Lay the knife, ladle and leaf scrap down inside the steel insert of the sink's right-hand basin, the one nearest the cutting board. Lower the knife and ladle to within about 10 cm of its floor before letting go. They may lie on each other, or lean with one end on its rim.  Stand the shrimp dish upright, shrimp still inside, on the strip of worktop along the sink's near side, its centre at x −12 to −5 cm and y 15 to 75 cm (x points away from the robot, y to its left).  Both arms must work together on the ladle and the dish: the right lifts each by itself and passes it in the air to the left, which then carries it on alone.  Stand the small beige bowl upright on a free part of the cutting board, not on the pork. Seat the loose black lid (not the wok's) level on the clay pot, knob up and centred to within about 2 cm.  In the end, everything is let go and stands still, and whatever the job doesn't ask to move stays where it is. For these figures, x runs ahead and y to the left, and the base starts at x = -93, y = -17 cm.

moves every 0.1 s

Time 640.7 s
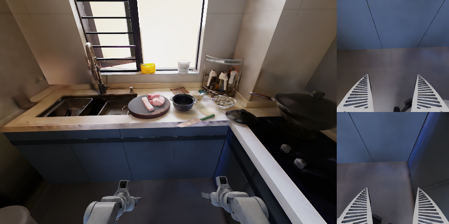C533 R567718350500586551600500499119e554613231 L445719345496587549600503503119e438612227 E500533

R500489501502500500500 L500490501502500500500 B500500501 E500498
R500478501504500500500 L500480502504500500500
R500461499508500500500 L500465503507500500500
R500448498510499500500 L500454503509500499500
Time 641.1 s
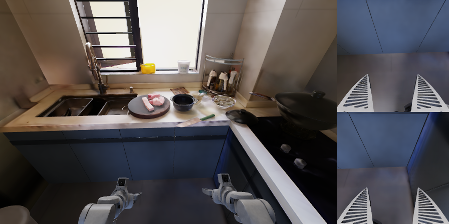C533 R567705352500581559600500500119e554612224 L445708347497583556600502503119e438611222 E500533

R500439498512499500500 L500445503511500499500
R500435499513499501500 L500441502512500499500
R499433500514500501500 L500438503513501499500
R499433502513500500500 L500438504513501499500
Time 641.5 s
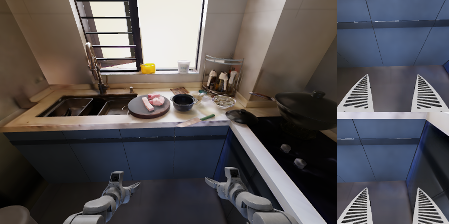C533 R567678353500568573600500500119e555608211 L445684350498571570600501502119e438608210 E500533

R499433505513499500495 L500438507512500499500
R500432510513499500495 L500438509512500499500
R500434515512500500489 L500437514512500500492
R499434520512500501491 L501438516512500500492
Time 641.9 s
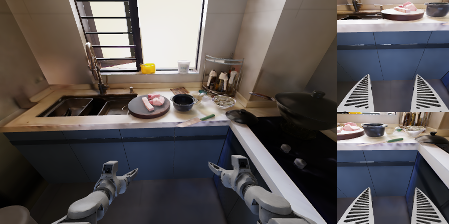C533 R567651358499554584600500501107e555606206 L445658354498559581600500502113e438605203 E500533

R499436524511500501484 L501439521511500499487
R499436529510500500488 L500440523510500499491
R499437535509499500480 L500441528509501500484
R499438538509499500486 L500442531509501500488
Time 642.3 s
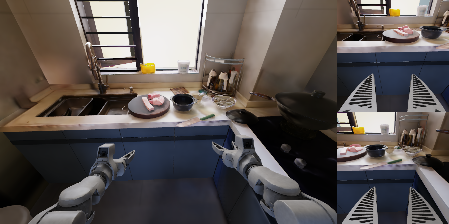C533 R567627370499543590600500501081e555610215 L445635364498547588600500502092e438607208 E500533

R499442538509500500481 L500442535509500500481
R499446537508500501488 L501443537509500500487
R499460527506500501489 L501448535508500500483
R500470519504500500495 L501453531507500500489
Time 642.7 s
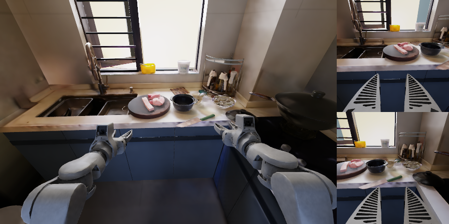C533 R566609382499535594600500501061e555613230 L445615377498538593600500502067e437611222 E500533

R499486509 L501465523505500500490
R499493504 L501474516503500500496
L501487508
L500494503
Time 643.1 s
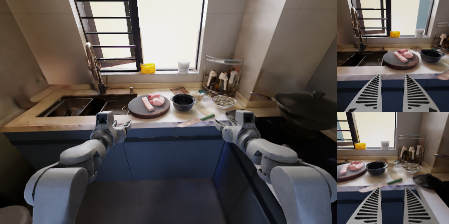C533 R566607384499534594600500501059e555613233 L445607383498534594600500502060e437613231 E500533

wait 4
B505501498
B510502495
B515503493
B518504493
B520505492
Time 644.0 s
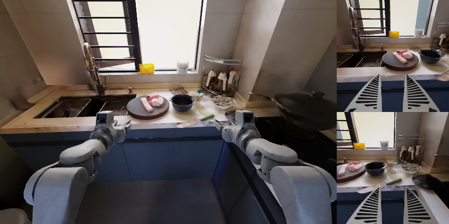C533 R566607384499534594600500501059e555613233 L445606383498534594600500502060e437613232 E500533

B521506492
B521506491
B522506491
B522506491
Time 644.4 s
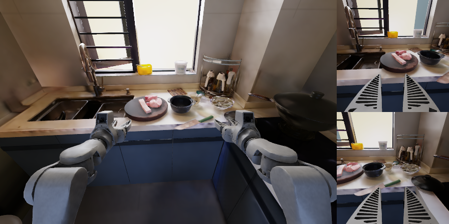C533 R566599379498534594600500502059e556605228 L445599378498534594600500502060e438605226 E500533

B522506492
B521506492
B521506492
B521506491
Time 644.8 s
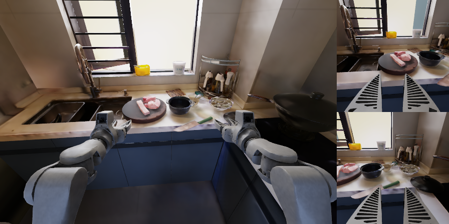C534 R571600382499534594600500501059e560607232 L449600381498534594600500502060e442606230 E500533

B521506491
B521506491
B521506491
B521506492
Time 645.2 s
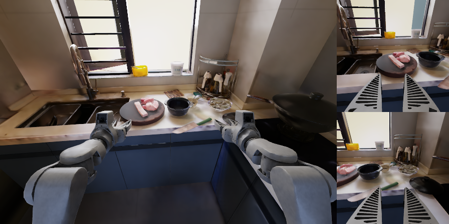C534 R565603384498534594600500502059e555610233 L444603382498534594600500503060e437610231 E500533

B521506492
B522506492
B522506491
B522506491
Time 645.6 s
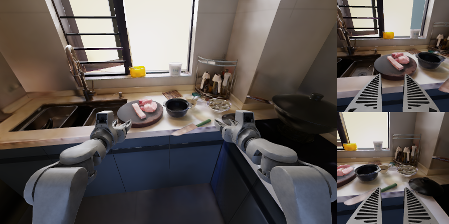C534 R567599389500534594600500500059e555606239 L446599389499534594600500501060e437605238 E500533

B521506491
B521506492
B521506492
B521506491
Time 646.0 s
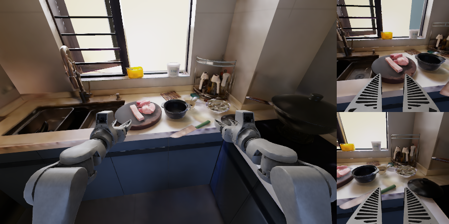C533 R567605385499534594600500501059e555612235 L446605385499534594600500501060e437611234 E500533

B521506491
B521506491
B521506492
B521506492
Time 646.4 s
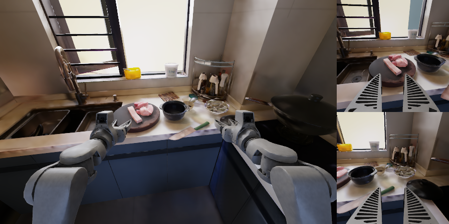C533 R566602385498534594600500502059e556609234 L444602384498534594600500503060e438609232 E500533

B521506492
B521506491
B521506491
B521506491
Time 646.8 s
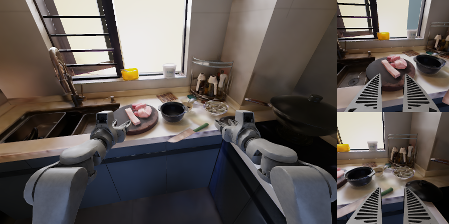C534 R566604380499534594600500501059e554611229 L445604379499534594600500502060e436611228 E500533

B522506492
B522506492
B522506491
B521507491
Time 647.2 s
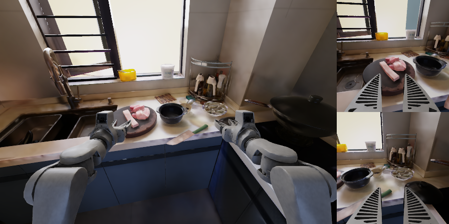C534 R565604384499534594600500501059e554611233 L444604384499534594600500501060e436610232 E500533

B521507491
B521507492
B521506492
B521506492
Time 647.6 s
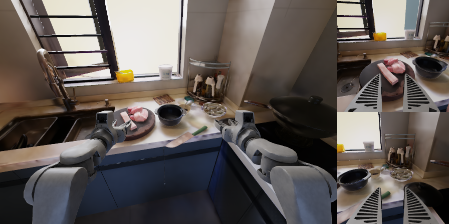C533 R565602384498534594600500502059e555608234 L444601383498534594600500502060e437608232 E500533

B521506491
B521506491
B521506491
B521506491
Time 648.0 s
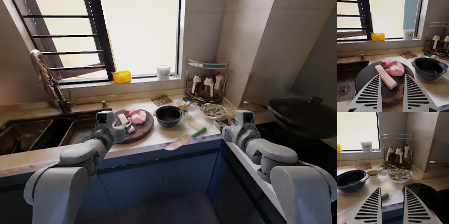C533 R566603386499534594600500501059e554610235 L445603385499534594600500501060e436609234 E500533

B521506492
B521506492
B521506492
B521506491
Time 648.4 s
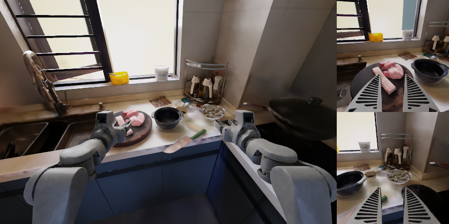C534 R567601389500534594600500500059e554608238 L446601390500534594600500500060e436607239 E500533

B521507491
B521507491
B521507492
B521506492
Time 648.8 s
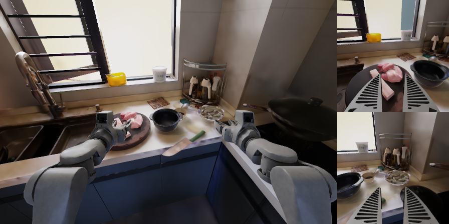C533 R567600388499534594600500501059e556607237 L445600387498534594600500502060e438606235 E500533

B521506492
B521506491
B521506491
B521506491
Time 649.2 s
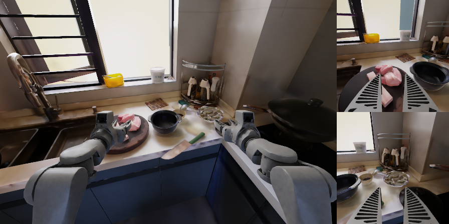C534 R566602382500534594600500500059e554609232 L445602383499534594600500501060e436608231 E500533

B521506491
B521506492
B521506492
B521506492
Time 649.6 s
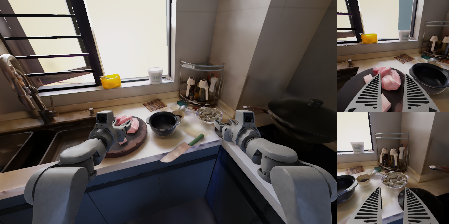C534 R566604383499534594600500501059e554610232 L445604383499534594600500501060e436610231 E500533

B521506492
B521506491
B521506491
B521505491
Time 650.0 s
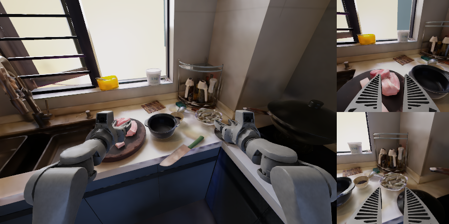C534 R566602383499534594600500501059e555609232 L445602382499534594600500502060e437609231 E500533

B521505491
B521505492
B522505492
B522505492
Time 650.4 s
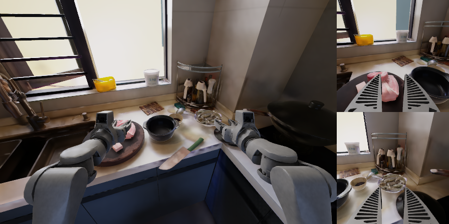C533 R565602385499534594600500501059e553609234 L444602385499534594600500501060e435608233 E500533

B522504491
B522504491
B522504491
B522504492
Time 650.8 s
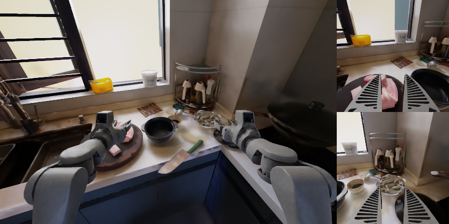C533 R566601385500534594600500500059e554608234 L445601385499534594600500501060e436608234 E500533

B522504492
B521503492
B521503491
B521503491
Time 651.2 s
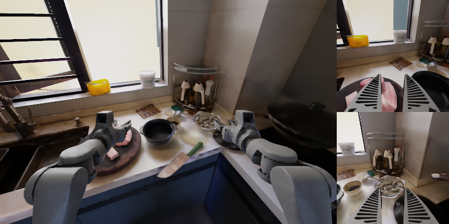C534 R568598388498534594600500502059e558605238 L447598387498534594600500503060e441604235 E500533

B522503491
B522504492
B522504492
B522504492
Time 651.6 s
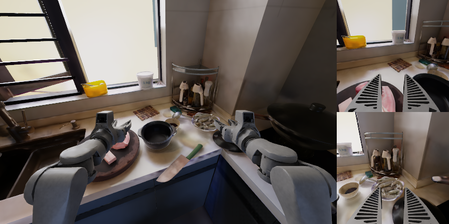C534 R561605386499534594600500502059e550612235 L439605385498534594600500502060e432611233 E500533

B522503491
B522503491
B522503491
B522503492
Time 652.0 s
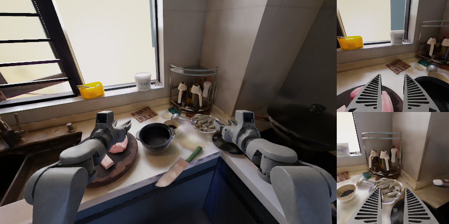C534 R567606381500534594600500500059e554613231 L445606381499534594600500501060e436612230 E500533

B522504492
B522504492
B522504491
B522503491
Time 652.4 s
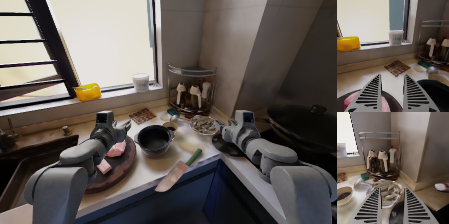C533 R565601385498534594600500502059e555608235 L444601384498534594600500502060e437608233 E500533

B522503491
B521503491
B521504491
B521504492
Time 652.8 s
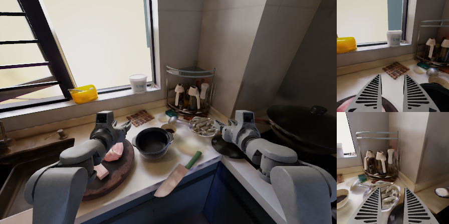C534 R564602385500534594600500500059e551609234 L442602385499534594600500501060e433609234 E500533

B522504492
B517503494
B512501496
B508500498
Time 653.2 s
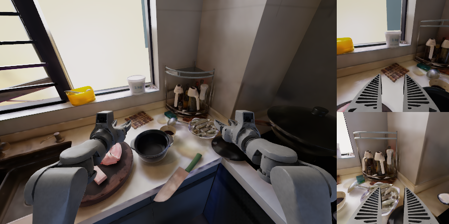C534 R567605380500534594600500500059e554612230 L446605381499534594600500501060e436611230 E500533

hold
hold
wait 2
L508501496500502500500
L516503491499504500500
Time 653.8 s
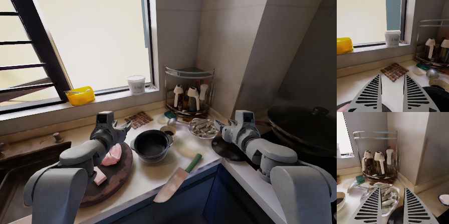C534 R567605380500534594600500500059e554612230 L447605380501534594600500499060e436611229 E500533

L532507483498507500492
L541510476497509501492
L547513471496511501491
L550515468495512501495
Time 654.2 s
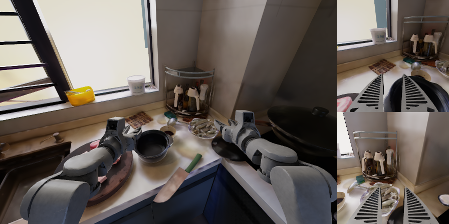C534 R567605380500534594600500500059e554612230 L464608371513538592599501486049e434610223 E500533

L552516467495512502495
L552516467496513502500
L549517467496513502500
L550516467496513501500
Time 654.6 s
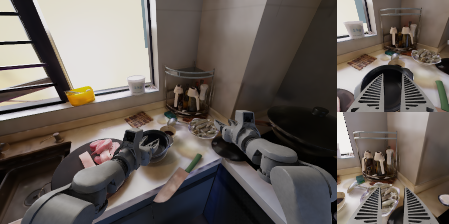C534 R567605380500534594600500500059e554612230 L486614358528544586595501468046e429608219 E500533

L550518468495513501500
L550520467495514502500
L549524469495515502500
L548527472494515503500
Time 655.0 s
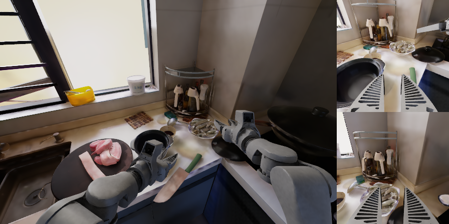C534 R567605380500534594600500500059e554612230 L506623345543550575586500450046e425607221 E500533

L541530477494514503500
L535529482495513503500
L525523488496510502500
L516516493498507501500
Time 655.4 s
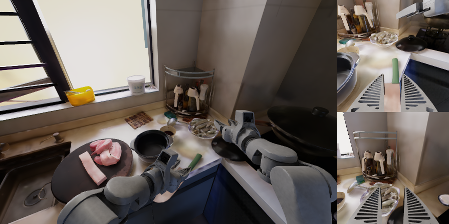C534 R567605380500534594600500500059e554612230 L519633338553556564577499437046e423607228 E500533

L508509496499503501500
L505503498
hold
hold
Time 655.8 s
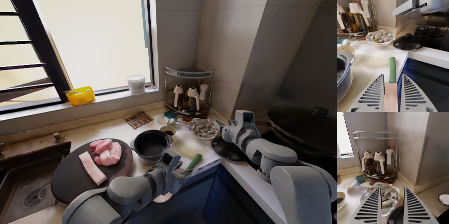C534 R567605380500534594600500500059e554612230 L521634337554557562576499435046e423607229 E500533

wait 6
L505506506
L510512512500499500500
L514515519
L517517522501498500500
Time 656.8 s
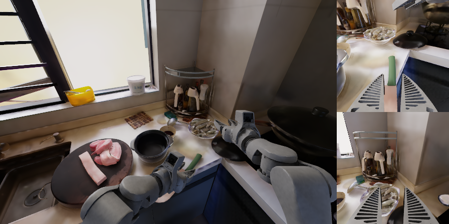C534 R567605380500534594600500500059e554612230 L525641342552558563577499436046e426609232 E500533

L515514521
L513511518
L509507514
L508505511
